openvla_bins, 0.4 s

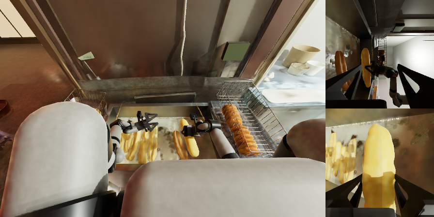R 168 165 781, -33 31 89, 94 10 32, 68. L -43 73 747, 91 -32 28, -2 -68 -73, 88. Base. Camera 841, -2 -68 -73

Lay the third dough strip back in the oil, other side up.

152 149 135 140 163 84 186 128 128 128 128 128 128 255 128 128 128
